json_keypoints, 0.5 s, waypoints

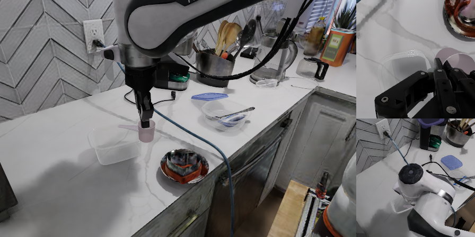R 511 138 125, -4 -4 -100, -83 56 1, 5. Camera 143 513 470, 48 -70 -53, -80 -60 5
{"arm": {"points": [515.0, 143.2, 245.3, 521.2, 131.2, 125.4, 500.2, 145.5, 125.5]}}

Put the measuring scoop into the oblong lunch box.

{"arm": {"points": [598.5, 159.8, 248.3, 599.6, 148.9, 128.4, 579.6, 150.1, 129.8]}}
